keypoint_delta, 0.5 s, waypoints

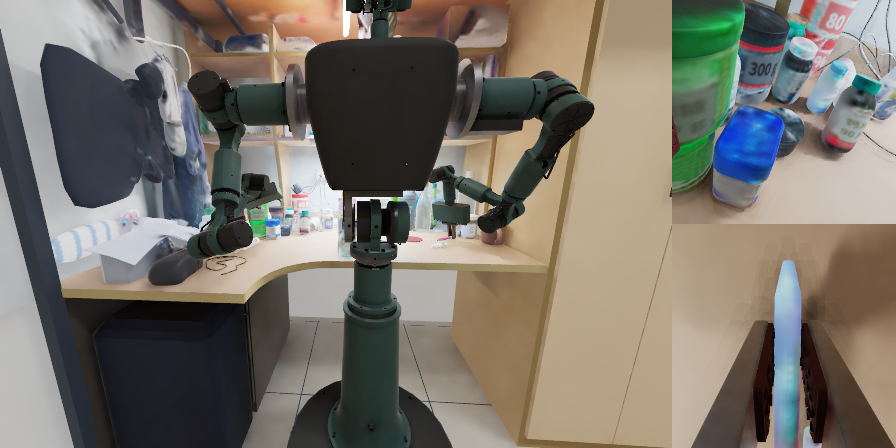R 502 271 1065, 20 97 11, 52 -1 -86, 9. L -282 131 1071, 8 36 93, 94 -33 5, 86. Camera 304, 0 20 98, 100 0 0

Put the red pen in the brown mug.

R542367534593458521580457535 L499502500500500500500500500
